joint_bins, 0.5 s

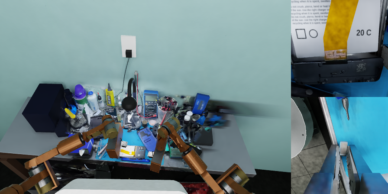R joints 147 -94 -111 -79 25 116 -27, 392 -100 15, -3 1 -100, 95 -30 -3, 5. L joints 30 92 -45 -78 -41 98 27, 460 107 16, -1 -10 -99, -100 6 0, 75. Camera -15 -23 960, 68 -1 -73, 1 -100 2

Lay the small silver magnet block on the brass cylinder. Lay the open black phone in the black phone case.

146 130 123 130 137 135 100 0 125 127 120 118 128 144 108 151
